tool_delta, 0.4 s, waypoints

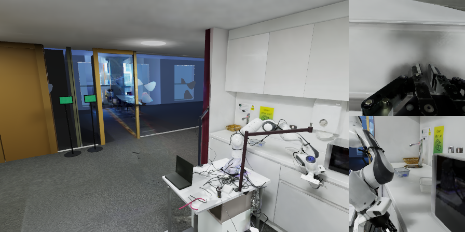R 1288 955 1510, 47 82 31, -55 0 83, 17. Camera 862, 0 22 98, 100 0 0

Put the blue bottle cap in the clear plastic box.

R456607375499512498499
